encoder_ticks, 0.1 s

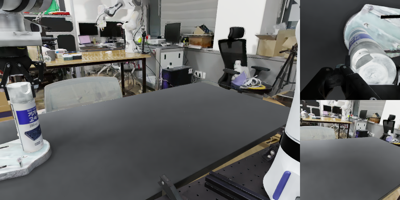R joints 46 38 -1 -81 2 120 43, 513 510 199, -1 1 -100, 1 100 1, 58. Camera -128 437 383, 82 -45 -35, -48 -88 0
2568,2482,2031,1123,2076,3414,2536,58

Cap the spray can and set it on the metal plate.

2569,2485,2027,1122,2073,3414,2536,19
